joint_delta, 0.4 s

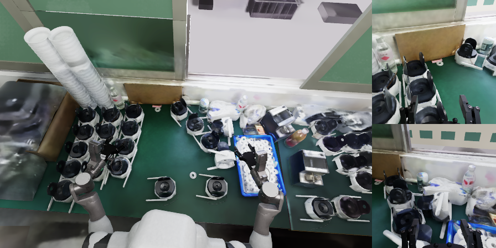R joints -15 30 30 -124 28 41 28, 467 -339 244, 92 29 -28, 30 -96 -2, 70. L joints 7 12 -32 -127 -2 48 -48, 460 331 233, 92 -29 -28, -29 -96 2, 70. Camera 79 -39 1172, 48 1 -88, 6 -100 2

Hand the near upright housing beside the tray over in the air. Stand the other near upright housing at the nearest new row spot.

R450642549582534455715495 L557625501482461522354494
